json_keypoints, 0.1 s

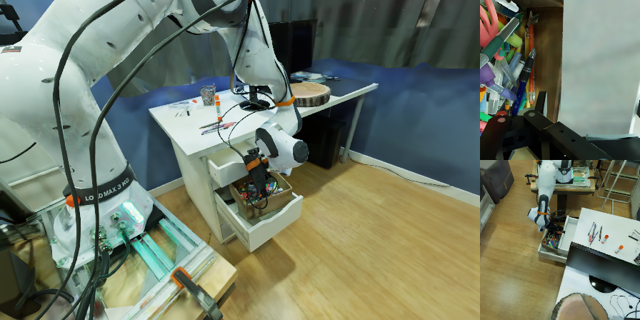R 515 -11 -110, 22 75 -62, 14 61 78, 88. Camera -40 -475 431, 59 57 -57, 66 -75 -7
{"arm": {"points": [488.9, -101.4, -35.8, 507.5, -43.7, -152.6, 522.7, 21.5, -68.2]}}

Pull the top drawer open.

{"arm": {"points": [483.0, -110.3, -18.1, 493.5, -69.4, -142.6, 513.9, 6.7, -69.4]}}
